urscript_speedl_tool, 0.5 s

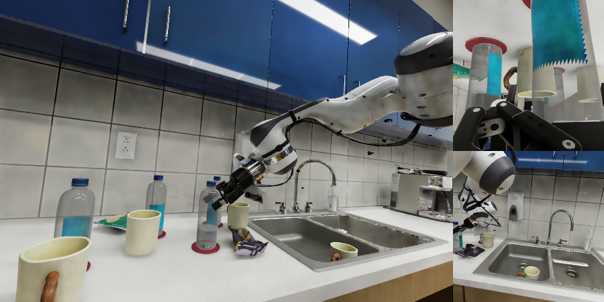R -48 139 600, -74 59 -32, 39 0 -92, 87. Camera 271, -1 -6 100, 100 -8 0

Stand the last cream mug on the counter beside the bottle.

speedl(in_tool([0.115, 0.012, -0.208, 0.14, 0.19, 0.12]), a=5)
rq_move(0)
